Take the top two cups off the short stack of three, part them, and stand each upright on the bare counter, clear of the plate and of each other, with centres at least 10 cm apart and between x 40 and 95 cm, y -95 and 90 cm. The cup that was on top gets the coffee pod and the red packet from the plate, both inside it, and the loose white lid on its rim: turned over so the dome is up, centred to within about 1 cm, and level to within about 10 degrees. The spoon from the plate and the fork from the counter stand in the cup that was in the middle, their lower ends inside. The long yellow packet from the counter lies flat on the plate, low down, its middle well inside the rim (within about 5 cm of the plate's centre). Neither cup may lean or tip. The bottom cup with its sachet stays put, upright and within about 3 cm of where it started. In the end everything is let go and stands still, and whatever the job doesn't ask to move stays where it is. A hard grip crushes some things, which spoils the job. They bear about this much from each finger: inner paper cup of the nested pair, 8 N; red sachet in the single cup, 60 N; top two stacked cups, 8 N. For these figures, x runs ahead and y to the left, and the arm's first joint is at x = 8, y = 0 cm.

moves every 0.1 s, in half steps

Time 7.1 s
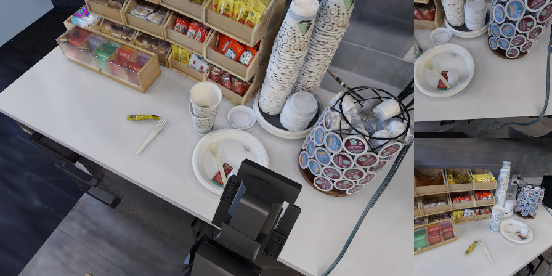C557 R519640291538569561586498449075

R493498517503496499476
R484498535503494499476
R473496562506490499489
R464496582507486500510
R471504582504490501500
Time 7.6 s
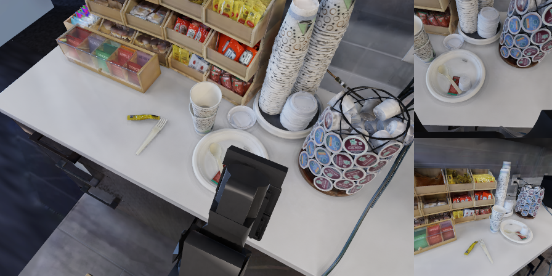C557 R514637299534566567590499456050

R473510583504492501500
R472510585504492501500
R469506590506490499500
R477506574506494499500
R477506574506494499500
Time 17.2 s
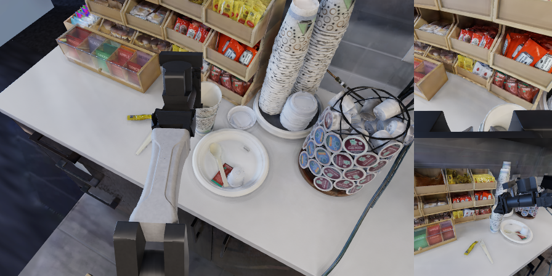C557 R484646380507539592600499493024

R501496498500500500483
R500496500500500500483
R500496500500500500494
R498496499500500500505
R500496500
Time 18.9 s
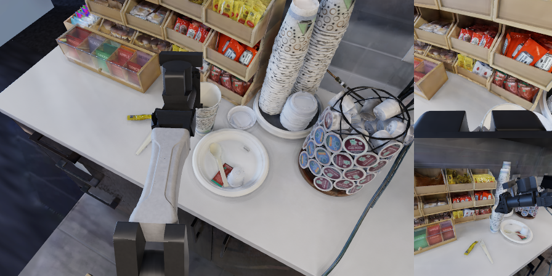C557 R484646379507540591600499493003

hold
R501482498
R502468494
R503460478496500499540
R500460461490500501540
R498470446484498502534
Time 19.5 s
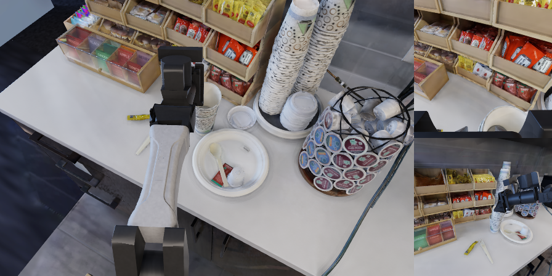C557 R484642378507542590600499493043

R497472440482498502513
R497468447486498503500
R496470456489498502500
R495476461491498503500
R496482463491498503500
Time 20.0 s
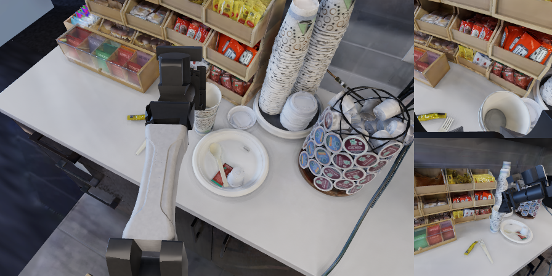C557 R484640371507551586600498493051

R496482466493496503500
R495476468495496504500
R495472468495496504500
R496472471
R497472479
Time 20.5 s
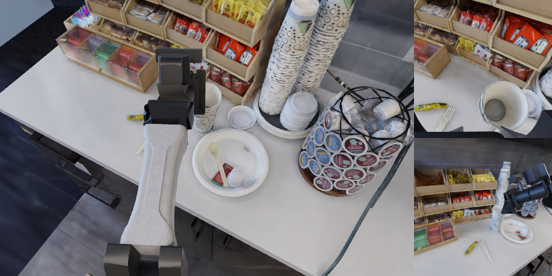C557 R484640367506556583600499493051

R498474484
R498476489
R498476489
R498474492
R500476493
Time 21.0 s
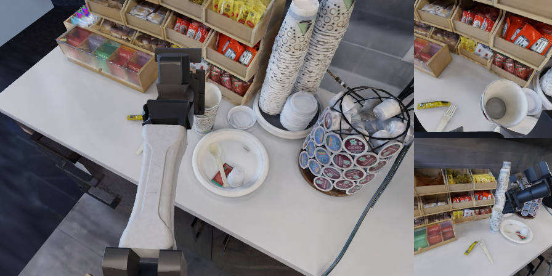C557 R483639365505556583600499494051

R501482496
R501494498
R502504501
R500510500
R500508500
R502510501
R502508501
R500508500
R499508502
R502508501
R500508500
R500508500
R500508500
R500508500
R500508500
R502508501
R500508500
R500508500
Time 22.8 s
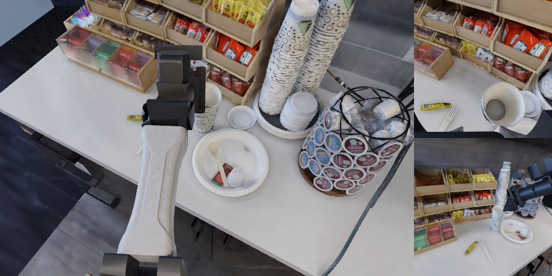C557 R483636365504554584600500495051

R502506501
hold
hold
hold
R502504518507502497474
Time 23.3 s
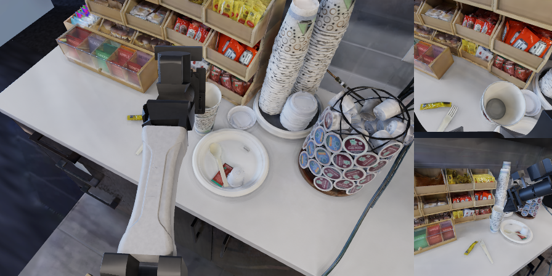C557 R483637365504555584600500495044

R505508535515502496474
R507514558523504494486
R509516569527504492508
R508510570528504490500
R508518563523504491500
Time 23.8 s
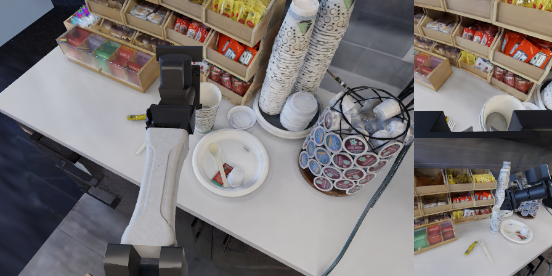C557 R484638372505544589600500494023

R506528552516504491500
R505528539510502492500
R502532533507502493500
R501534527504502493500
R500538524503502492500
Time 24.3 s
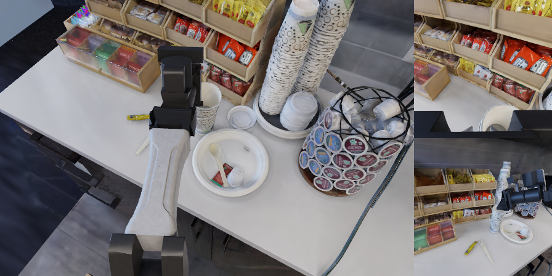C557 R485640376506539592600499493023

R501536520500502493500
R501540520499502494500
R501540520499502494500
R500542522499502494500
R499540519497502493500
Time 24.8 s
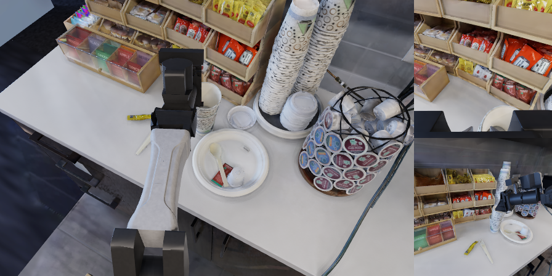C557 R485642378507538592600499493023

R499536516497502493500
R501530513497502493500
R501524513500502493500
R501522513500502493500
R501522513500502493500
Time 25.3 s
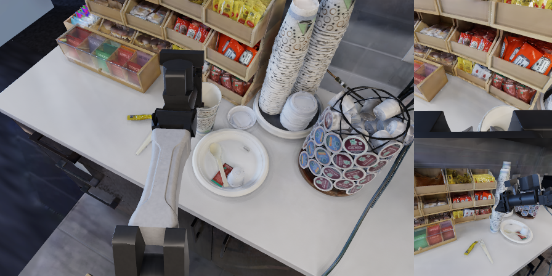C557 R485644379508538592600499492023

R501524510
R498518506
R494508501
R493498500
R493496500
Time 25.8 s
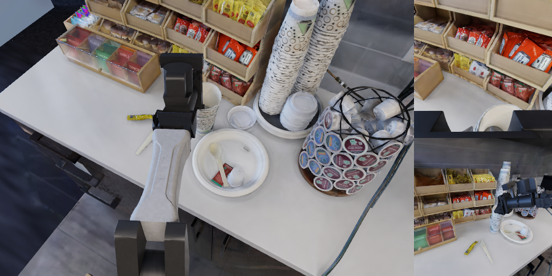C557 R486647380509539592600496492023

R496496499
R498496499
R501496498
R501496498
R501496498
R501496498
R501496498
R501496498
hold
R500496500
R500496500
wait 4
R501496498
R501496498
R501496498
R501496498
R501496498499500502483
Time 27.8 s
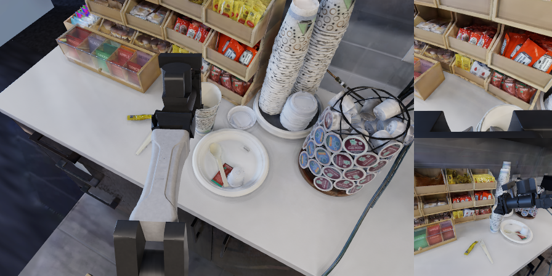C557 R485647380509539592600496492018

R501496498499500502483
R501496498500500500494
R498496499
R498496499
R501496498
R501496498
R501496498
R498496499
R500496500
R500496500
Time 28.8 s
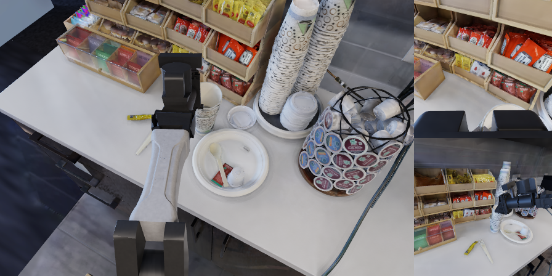C557 R485647380509539592600496492003

R500496500
hold
hold
hold
hold
R500496500
R500496500
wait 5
R501484498
R501470496
R503454492
R502442489
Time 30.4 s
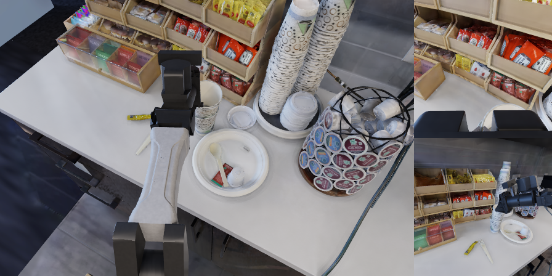C557 R485644379509540591600496492003

R502436487504500501500
R501436484
R500430478504500501500
R501420477507500500500
R502418475509500501500
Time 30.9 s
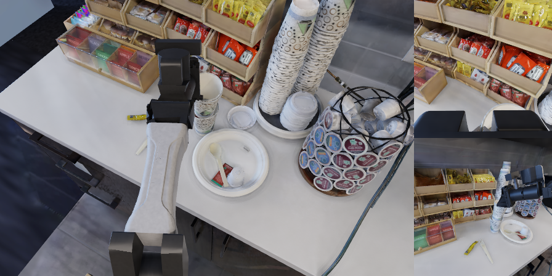C557 R485635378509538592600496492003

R504418476510500499500
R505414474512500501500
R506410470512500501500
R506404466514498500500
R508396462517498499500
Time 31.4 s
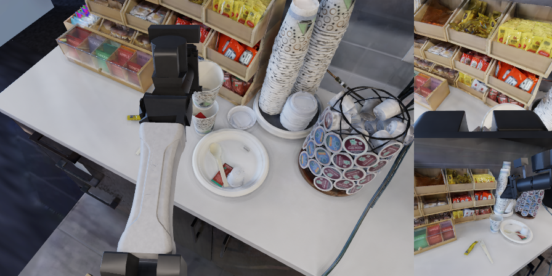C557 R485621374509533594600496492003

R507420471514498500500
R508446481510498499500
R504474493
R504492498
R503496499
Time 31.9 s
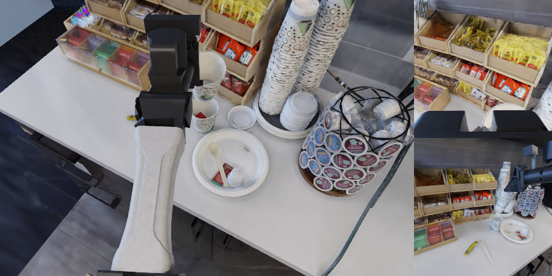C557 R486613371510528596600496491003

R503496499
R503496499
R503496499
hold
hold
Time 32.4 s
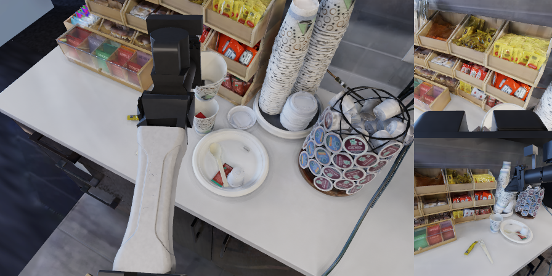C557 R486613371509528596600497492003

hold
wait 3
R506500487500504500500
R514504476499506502500
R526510450497510501500
R541518431496516502500
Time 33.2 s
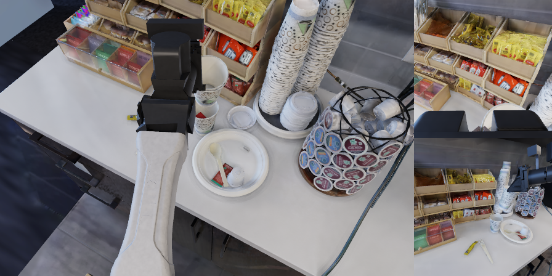C557 R488614366509530595600496491003

R542516441499516502500
R545512444502518501500
R545514444503518502500
R550526432501522503500
R543520450501520503500
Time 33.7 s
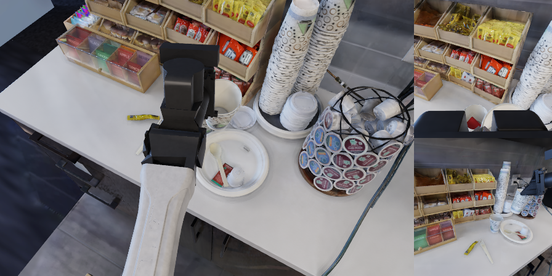C557 R495616351516533593599496485003

R546518449501520503500
R546520446501522503500
R551532431498524503500
R544528445498522503500
R547526447499522504500
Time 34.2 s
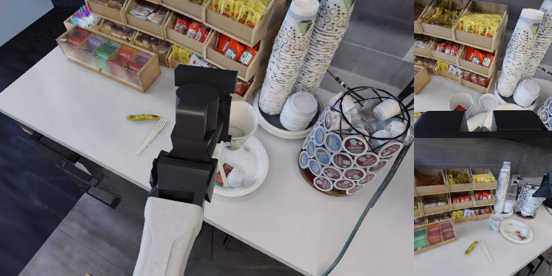C557 R503617339524534591597495476003

R551528445499522504500
R557540432496522507500
R549534449497520505500
R548534450497520505500
R547540447496518507500
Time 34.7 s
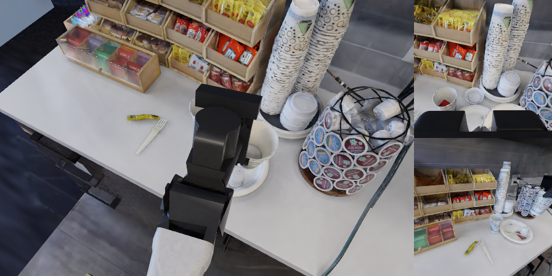C557 R512619328533535588594495467003

R557548437493520507500
R551542450494518506500
R547540452494514506500
R544546452493512507500
R555554443490514508500
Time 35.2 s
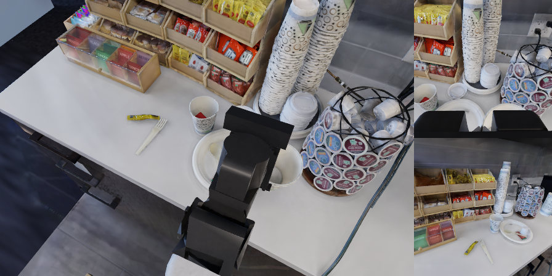C557 R524621317543536583589496455003

R546550454490512508500
R543550454488510507500
R541554453488508507500
R552560441487510508500
R541556450488508507500
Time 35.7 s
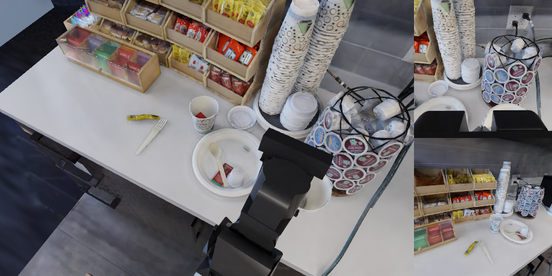C557 R536624307551538577584496446003

R540556452488508507500
R540556452488506507500
R548556446487508508500
R542552451488508507500
R540554455487508508500
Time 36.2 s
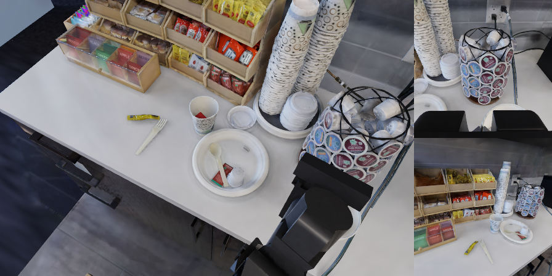C557 R547626297557540572579495440003

R540560455489508509500
R551564445488510511500
R543566454488508511500
R543568457487508513500
R544574460487508513500
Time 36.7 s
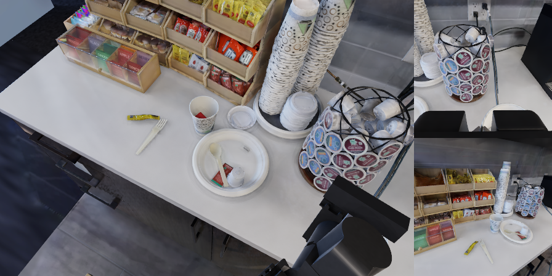C557 R557627287563541566574494433003

R557580451486510514500
R549578459486508514500
R552576462486508514500
R554570466488510514500
R566568460489512512500
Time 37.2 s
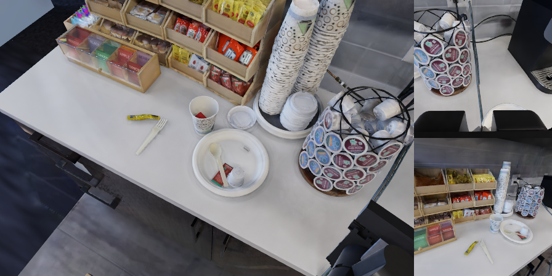C557 R567634277566547558569493428003

R556554470492510509500
R563550496491514506500
R569548522492516504500
R562542522492516504500
R550552541493518503500
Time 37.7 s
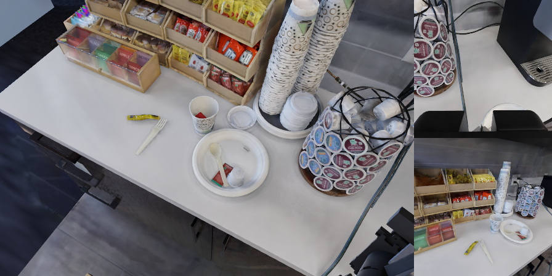C557 R578641274568552551564491423003

R539556557495518504500
R536548565497518501500
R533560551500516500500
R527566528500516500500
R524568514500516500500
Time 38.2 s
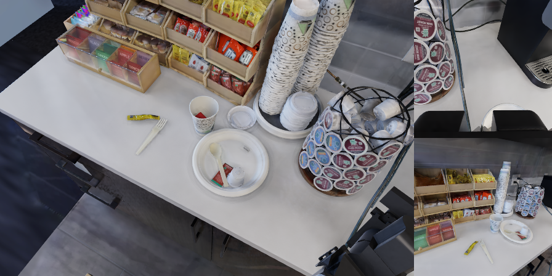C557 R582646283571553547560489421003

R517572511499512502500
R508582510498510506500
R503584509497508508500
R502580508498508506500
R502574508498506506500
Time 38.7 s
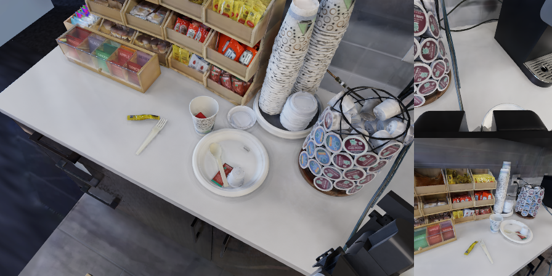C557 R583651283572552546559489420003

R501572510498506506500
R501570510498506506500
R499574509498506506500
R497572508497506508500
R497568508497506508500
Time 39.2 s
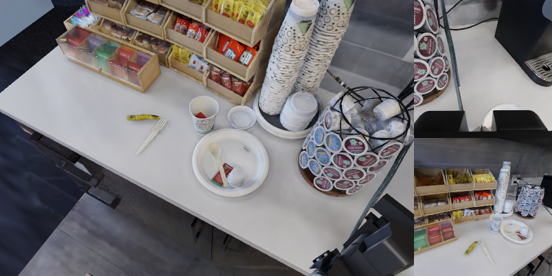C557 R584654283573551546559488420003

R497560508497506508500
R497556508497506508500
R497558508497506508500
R496558507497506508500
R495554504496506509500
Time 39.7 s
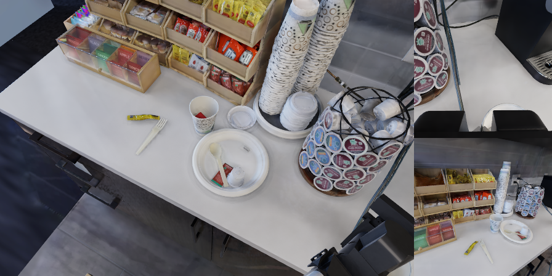C557 R583658284572553545558489419003

R496534499498504506500
R501508498
R503492499
R503490499
R500492500
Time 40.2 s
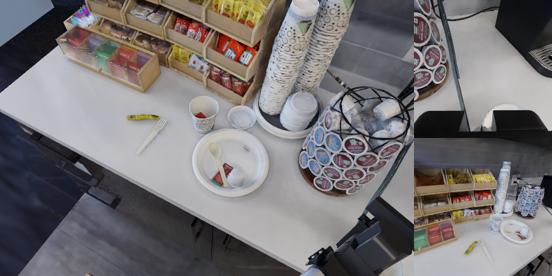C557 R583662284572554543557490418003

R500494500
R500494500
R500494500
R500494500
R500494500
R500494500
R500496500
R500494500
R500494500
R500494500
R500496500
R500496500
R500496500
R500496500
R500498500
R500502500
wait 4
R500504500
R498508499
R498508499
R498506499
hold
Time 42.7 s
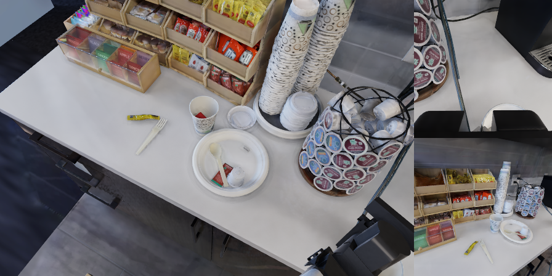C557 R583662284572554543557490418003

R498504499
R498504499
hold
R498504499
R498504499
R498504499
R498504499
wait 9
R498502499499500502517
R498502499499500502517
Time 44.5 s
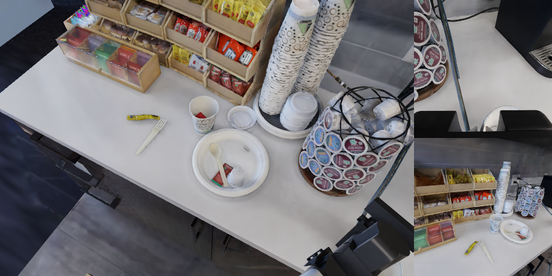C557 R583662284572554543557490418017

R500502500499500502509
hold
hold
hold
hold
R500496500
